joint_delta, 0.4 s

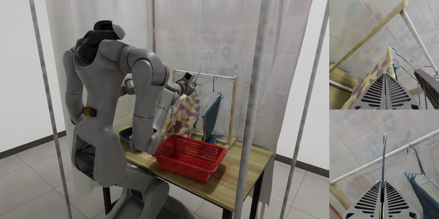R joints -81 4 -22 -134 23 -33 -24, 614 -22 389, 98 18 -10, 12 -89 -44, 5. L joints 85 -1 -1 -137 -68 44 31, 578 72 321, 90 -35 -27, -2 -64 77, 0. Camera -587 -772 734, 72 60 -34, 64 -77 0

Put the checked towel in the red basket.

R500500500500500500500495 L503494510498509490502523
